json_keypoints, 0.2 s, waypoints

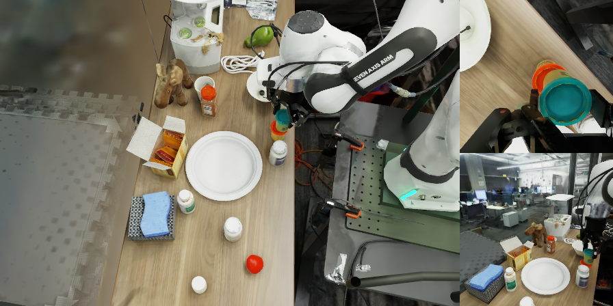R 388 -31 111, 0 2 -100, -83 56 2, 51. Camera 387 543 1000, 12 -43 -89, -97 -26 0
{"arm": {"points": [388.2, -33.3, 230.9, 417.1, -50.5, 110.3, 358.1, -10.5, 111.5]}}

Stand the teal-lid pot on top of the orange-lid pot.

{"arm": {"points": [394.4, -32.5, 224.6, 407.0, -40.7, 104.6, 382.0, -23.1, 104.7]}}
